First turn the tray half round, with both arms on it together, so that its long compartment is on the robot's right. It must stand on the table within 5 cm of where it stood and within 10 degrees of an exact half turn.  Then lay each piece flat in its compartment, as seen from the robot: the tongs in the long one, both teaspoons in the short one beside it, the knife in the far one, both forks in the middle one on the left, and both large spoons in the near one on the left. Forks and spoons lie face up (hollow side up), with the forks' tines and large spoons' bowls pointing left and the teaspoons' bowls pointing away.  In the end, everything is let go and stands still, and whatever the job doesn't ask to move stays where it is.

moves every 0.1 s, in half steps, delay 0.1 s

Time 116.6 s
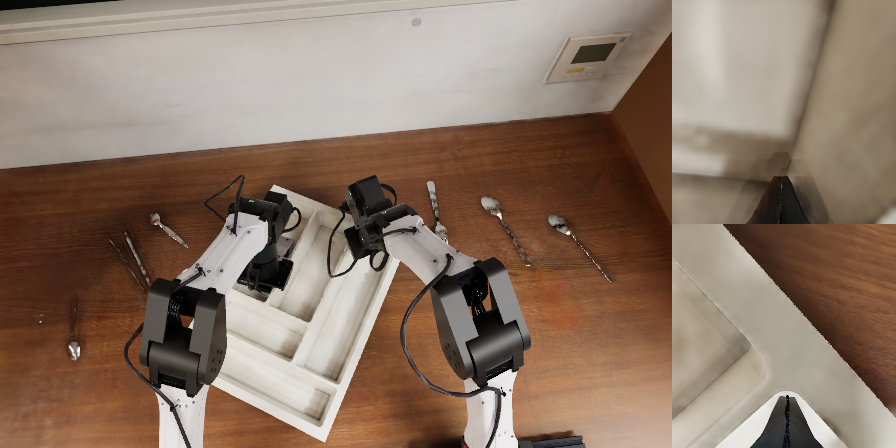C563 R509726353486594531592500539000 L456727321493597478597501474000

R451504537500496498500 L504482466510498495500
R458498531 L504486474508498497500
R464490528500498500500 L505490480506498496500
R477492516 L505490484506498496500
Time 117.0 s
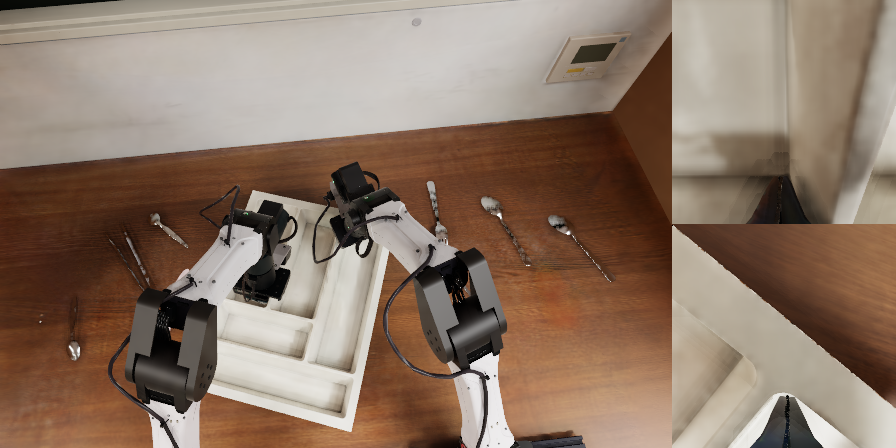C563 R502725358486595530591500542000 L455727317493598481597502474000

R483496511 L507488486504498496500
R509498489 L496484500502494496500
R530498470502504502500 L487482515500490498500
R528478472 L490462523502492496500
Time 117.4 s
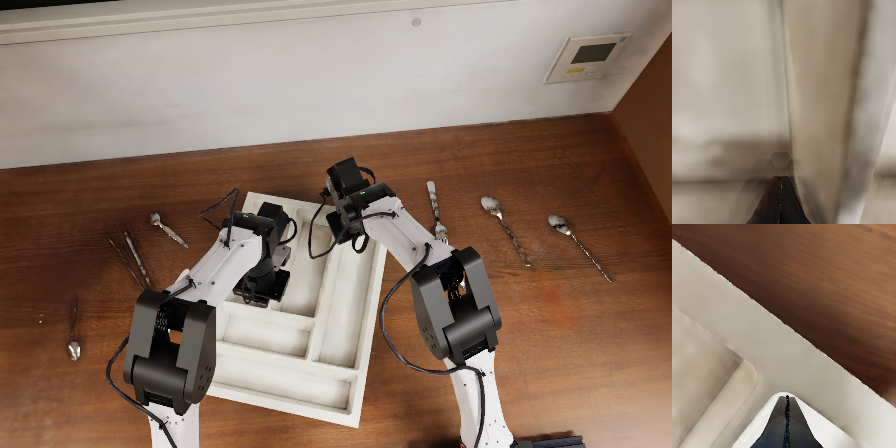C563 R501725359486594530590500543000 L455727317494598482597502474000

R521444485 L494448530504492498500
R512404501506504502500 L493434520502494498500
R510382507510504505500 L491426515502494500500
R505368508512498505500 L491450509502494500500
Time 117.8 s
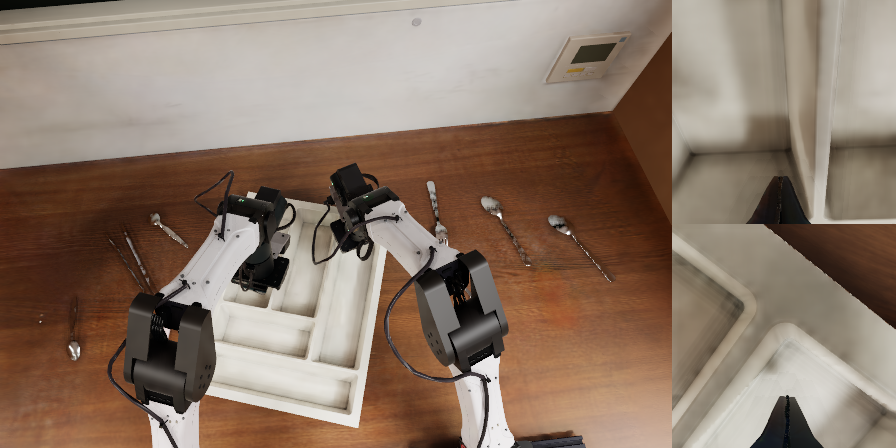C563 R503723354489596525590500543000 L456717320495598482597501475000

R504364504512494505500 L491476509504494498500
R502376502510490503500 L490492501502494500500
R500402478508488503500 L488486501504494500500
R495424452506486500500 L488476501506492500500
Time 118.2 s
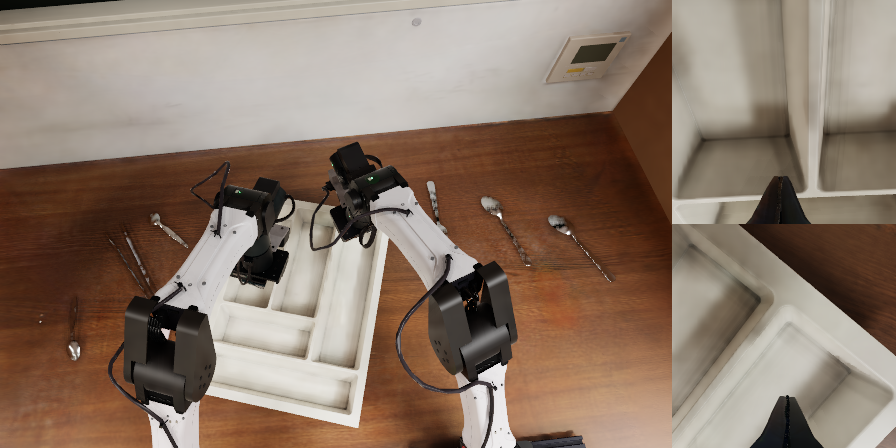C563 R504707353488596524589499546000 L456713321495598483597500475000

R492440435504484500500 L488470501506492498500
R492460415500482498500 L488462501510490499500
R496480408496482496500 L488454503512490499500
R500490408494482496500 L488448505514490497500
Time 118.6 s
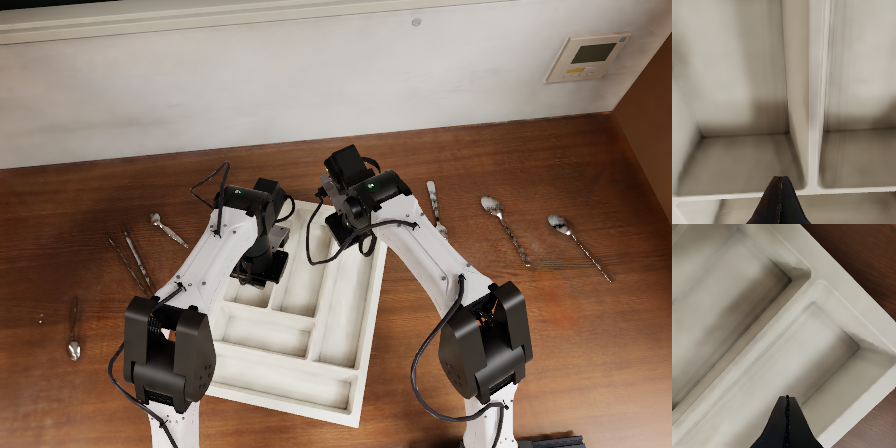C563 R501699344486596524584499554000 L456713321495598482597500475000

R500494408494482494500 L483442507518488497500
R500494406496482496500 L481438507518488497500
R500494408496482496500 L479440507518488497500
R500494410496482496500 L476450506518488497500
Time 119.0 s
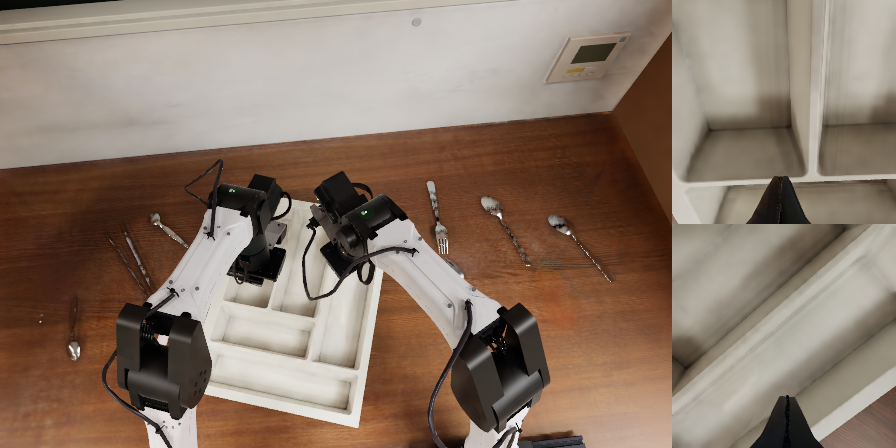C563 R499700329487597519578499563000 L456709321496599486597500477000

R500498410496480494500 L469458508518488497500
R502502410494482494500 L466464504516488499500
R502504410494482494500 L464476502514488499500
R504506410496482494500 L462486499514490499500
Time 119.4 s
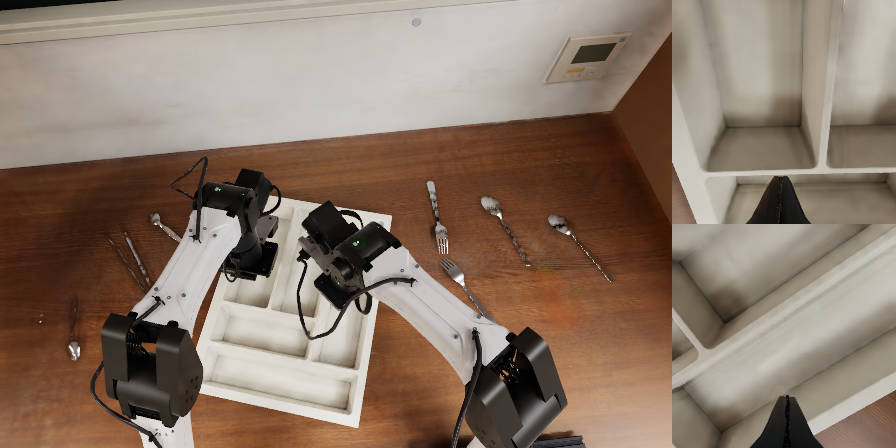C563 R496700315487598514570499572000 L453705323498600491598500480000

R506506412496482494500 L462490497512490499500
R506508410496484494500 L464492496512492499500
R506510410496484494500 L468494496514492499500
R508512414496486494500 L472496496514494499500
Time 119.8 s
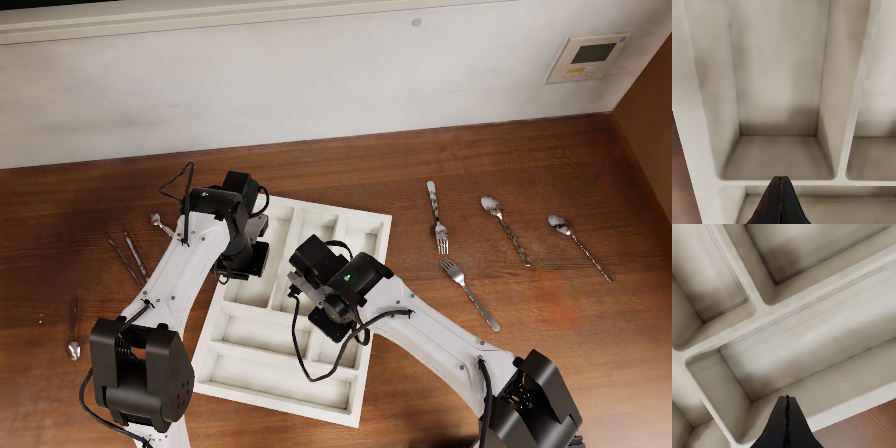C563 R494701301488599510560499580000 L449707324499600496599500483000

R510516416496488494500 L474500492512494499500
R510518418496490494500 L476502492512494499500
R511520423496492494500 L476502492510494501500
R512514445498498494500 L481494491508494501500
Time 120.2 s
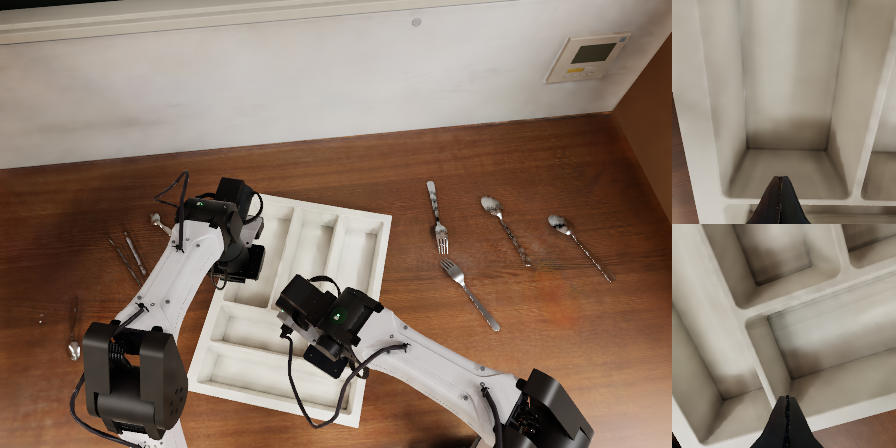C563 R492704287490599506550500586000 L447710325500600500599500485000

R515518459498502496500 L482492493508494501500
R514522467500502496500 L484492493510494501500
R514524469 L482492493510494501500
R512520475502502498500 L483490491508494501500
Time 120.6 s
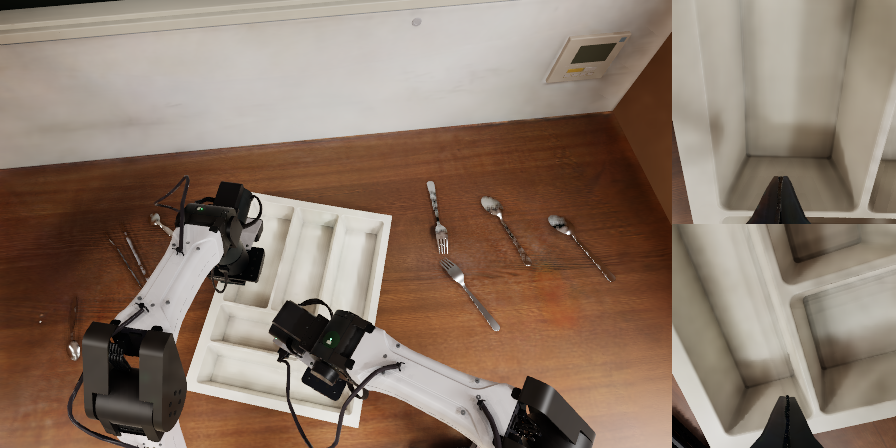C563 R492707280493600503547501588000 L447712325500600502599500485000

R513516481502502498500 L482488493508494501500
R513512483 L482488495508494501500
R513512485502502500500 L484486493508494501500
R513512485 L484486493508494501500
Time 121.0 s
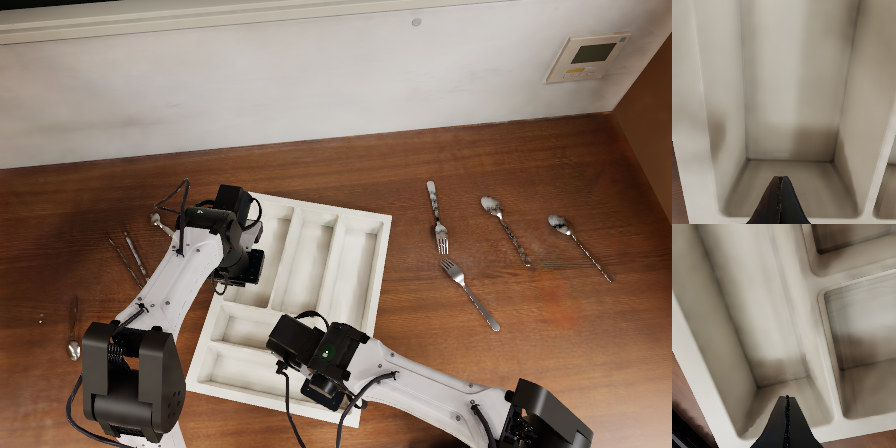C563 R491709277493600502545501589000 L447713325500600502599500486000

R513512485502502500500 L484486493508494501500
R513510487 L484486493508494501500
R513506493 L484484493508494501500
R512502497 L484484493508494501500
